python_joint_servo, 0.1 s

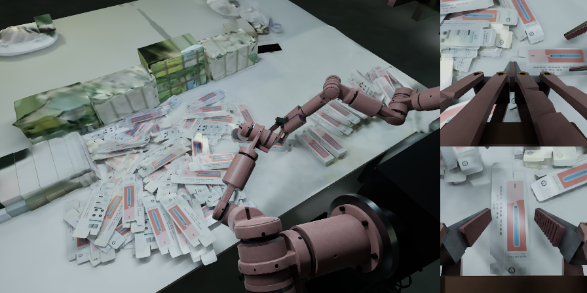R joints -48 89 70 -71 34 72 -20, 513 -34 33, 33 45 -83, 82 -58 1, 69. L joints -122 -103 129 -87 -2 79 -24, 547 92 58, 47 -31 -82, -57 -82 -1, 0. Camera -84 573 962, 55 -33 -77, -51 -86 0
right.servo_j([-0.846, 1.546, 1.229, -1.232, 0.585, 1.257, -0.352])
right.gripper.move(0.069)
left.servo_j([-2.126, -1.791, 2.243, -1.512, -0.032, 1.383, -0.424])
left.gripper.move(0.000)

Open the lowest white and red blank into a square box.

right.servo_j([-0.807, 1.574, 1.235, -1.154, 0.576, 1.249, -0.368])
right.gripper.move(0.081)
left.servo_j([-2.138, -1.795, 2.241, -1.483, -0.037, 1.364, -0.419])
